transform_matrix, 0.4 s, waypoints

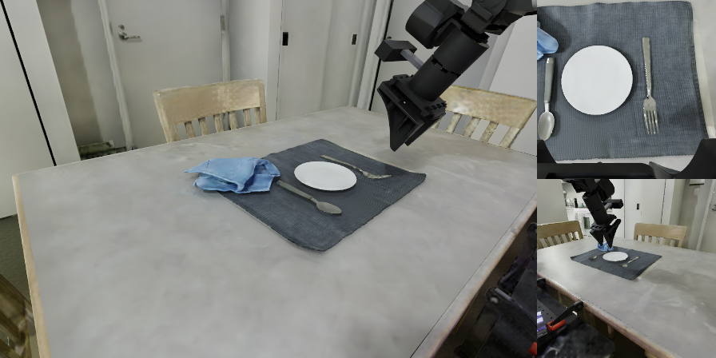R 425 -27 124, 50 1 -87, 0 -100 -1, 51. Camera 197 522 314, 66 -59 -47, -65 -76 5
matrix: 0.868 -0.001 0.496 0.425 -0.005 -1.000 0.007 -0.027 0.496 -0.009 -0.868 0.124; gripper: 0.051

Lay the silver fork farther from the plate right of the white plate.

matrix: 0.871 -0.009 0.491 0.403 -0.009 -1.000 -0.003 -0.022 0.491 -0.002 -0.871 0.135
